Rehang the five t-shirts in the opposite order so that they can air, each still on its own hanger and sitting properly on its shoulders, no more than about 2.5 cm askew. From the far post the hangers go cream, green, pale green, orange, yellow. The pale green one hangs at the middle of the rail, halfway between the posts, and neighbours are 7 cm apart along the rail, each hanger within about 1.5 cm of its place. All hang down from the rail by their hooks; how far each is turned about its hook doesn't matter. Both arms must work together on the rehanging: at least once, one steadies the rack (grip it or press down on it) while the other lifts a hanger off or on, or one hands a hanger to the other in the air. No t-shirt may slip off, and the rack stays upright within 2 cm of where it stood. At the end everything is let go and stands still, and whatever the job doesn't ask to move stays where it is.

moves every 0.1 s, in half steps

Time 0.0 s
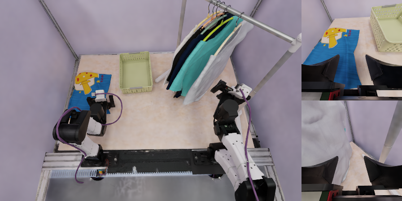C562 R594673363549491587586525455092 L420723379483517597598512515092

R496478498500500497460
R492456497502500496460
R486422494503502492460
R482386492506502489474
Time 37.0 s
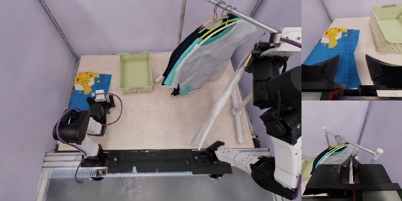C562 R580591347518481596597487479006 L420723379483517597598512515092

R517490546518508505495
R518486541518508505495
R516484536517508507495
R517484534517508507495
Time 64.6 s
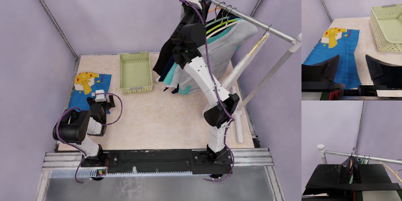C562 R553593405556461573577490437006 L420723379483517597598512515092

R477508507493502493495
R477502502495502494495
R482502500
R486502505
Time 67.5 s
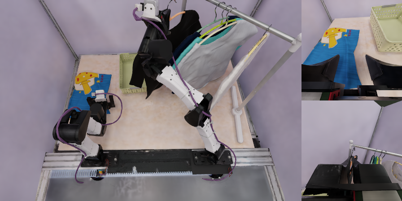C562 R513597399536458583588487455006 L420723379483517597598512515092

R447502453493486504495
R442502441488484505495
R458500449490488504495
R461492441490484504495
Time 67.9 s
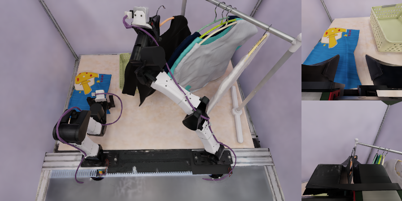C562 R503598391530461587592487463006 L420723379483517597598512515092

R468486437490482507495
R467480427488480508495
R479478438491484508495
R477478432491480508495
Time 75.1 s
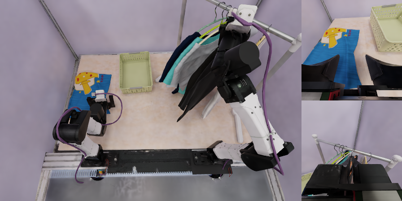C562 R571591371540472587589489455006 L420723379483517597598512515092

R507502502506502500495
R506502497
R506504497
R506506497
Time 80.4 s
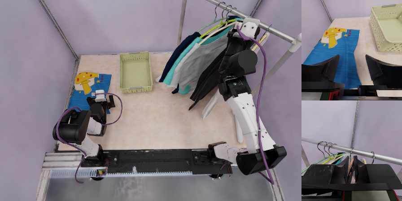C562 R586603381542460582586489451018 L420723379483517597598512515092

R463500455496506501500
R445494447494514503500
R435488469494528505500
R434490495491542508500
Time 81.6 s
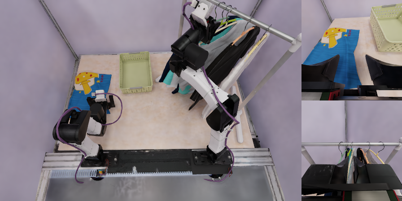C562 R560603389574473561562496422018 L420723379483517597598512515092

R524498521494512500500
R524490521497510500500
R519494521496504496500
R510498523493500493500
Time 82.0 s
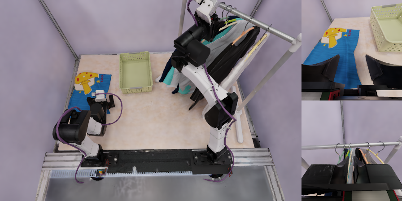C562 R565602390578475557558498419018 L420723379483517597598512515092

R507500523493498493500
R510496520495498494500
R515490514497498494500
R515486508
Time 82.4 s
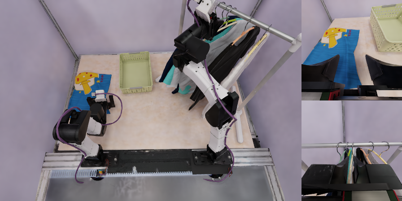C562 R566605394578475557558495419018 L420723379483517597598512515092

R513484502
R507482499
R504482496
R503482497500498494500
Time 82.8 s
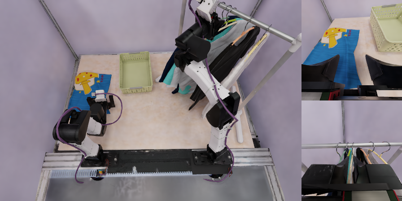C562 R567605395578476557558495419018 L420723379483517597598512515092

R504482496500498494500
R504480496
R504482496
R501488499
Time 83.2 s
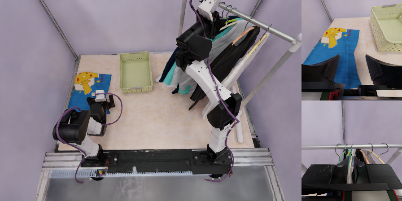C562 R567603394578475558558494419018 L420723379483517597598512515092

R499494501
R497500503
R498502504
R498502504
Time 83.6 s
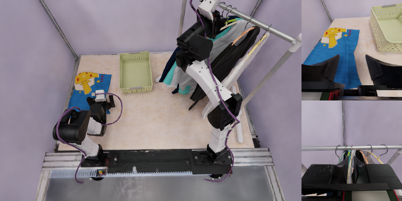C562 R567602394577473558559494419018 L420723379483517597598512515092

R498504504
R497504503
R499504501
R499504501
R499504501
R499504501
R497504503
R497504503
R498504504
R499504501
R497504503
R497502503
R499502501
R504506504
R509508508
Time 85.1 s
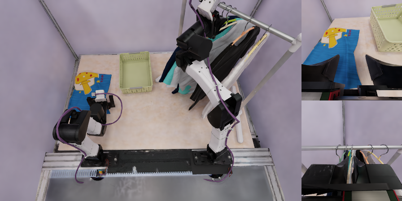C562 R567602394577473558559494419018 L420723379483517597598512515092

R514510509
R518510511
R518506511
R519498507
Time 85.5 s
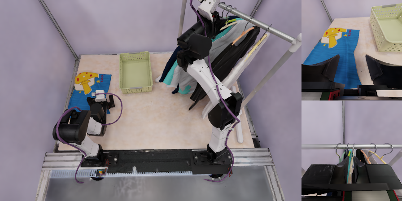C562 R569605397578474557558493419018 L420723379483517597598512515092

R517490501
R517488498503496500500
R519484497
R519484494
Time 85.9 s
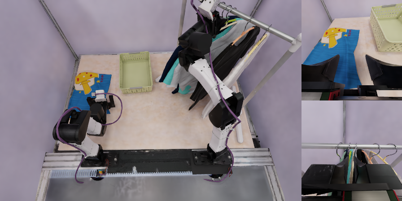C562 R570607399577475558558491419018 L420723379483517597598512515092

R518482490504496502500
R512480487505496503500
R514480485507498502500
R512480484507498502500
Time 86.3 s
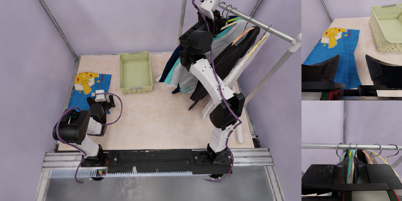C562 R570607400577475559559490420018 L420723379483517597598512515092

R512480484507498502500
R512480484507498502500
R511480485507500502500
R508484491
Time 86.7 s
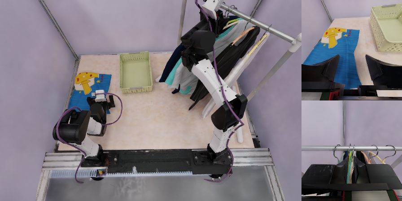C562 R572605398577475559559492420018 L420723379483517597598512515092

R502492496
hold
hold
hold
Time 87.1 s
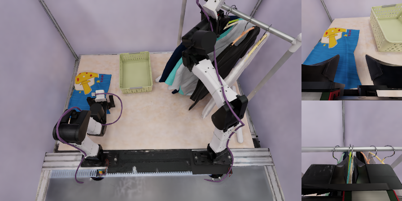C562 R572605398577475559559494420018 L420723379483517597598512515092

hold
hold
hold
R497502503
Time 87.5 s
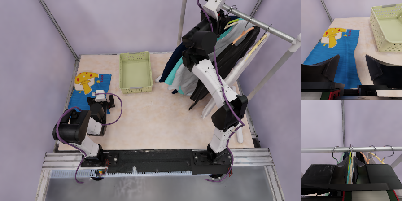C562 R572604397577474558559494419018 L420723379483517597598512515092

R497502503
R498502504
R498502504
R497502505
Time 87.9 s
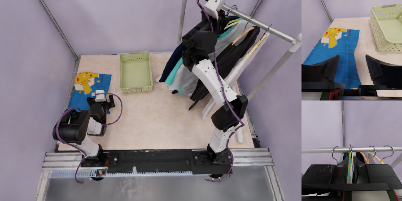C562 R573604397577474558559494419018 L420723379483517597598512515092

R497504505
R497506505
R497508505
R497508505
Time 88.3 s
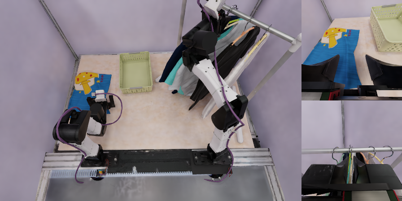C562 R573603397577474558559495419018 L420723379483517597598512515092

R497508505496500498482
R497508505496500498482
R498506504497500500489
R498506504497500500495
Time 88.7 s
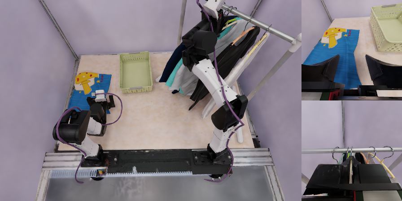C562 R572603397577473558559494419005 L420723379483517597598512515092

R498506504497500500495
R497506503497500500495
R499506501
R499506501
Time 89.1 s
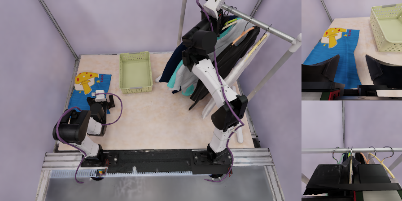C562 R572603397577473558559494420005 L420723379483517597598512515092

R499506501
R499506501
R499506501
R500506500
R500506500
R500506500
R500506500
R501506501
R501506501
R500506500
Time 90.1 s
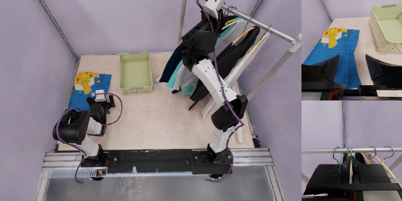C562 R572603398576473559559494420005 L420723379483517597598512515092

R500504500
R500504500
R501504499
R501504499
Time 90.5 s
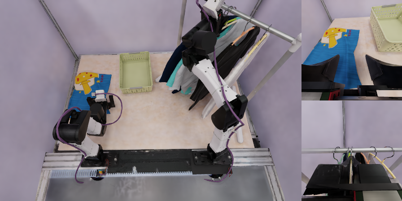C562 R572603398576473559560494420005 L420723379483517597598512515092

R501504499
R493502507499496501495
R485502516499490501495
R476500527499482501495
R470500535497478500495
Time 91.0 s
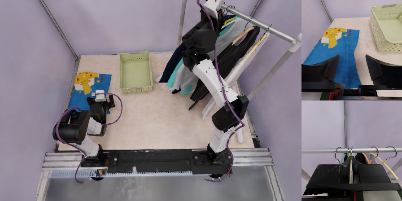C562 R571603399574473561562496422005 L420723379483517597598512515092

R464498540497474497495
R459498544497472497495
R456498547497470497495
R456496547497470497495
